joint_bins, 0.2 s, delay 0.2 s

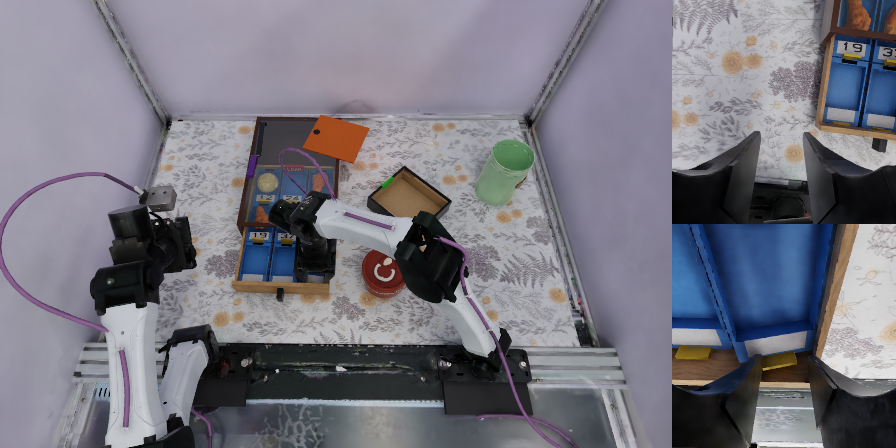R joints 58 128 106 -67 0 60, 189 70 63, 1 2 -100, -2 -100 -2, 42. L joints 11 40 53 -59 5 4, 184 335 220, 71 6 -71, 10 -100 1, 38. Camera -174 -3 966, 49 3 -87, 1 -100 -2

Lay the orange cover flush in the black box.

117 119 111 146 125 115 117 128 128 128 128 128 128 112
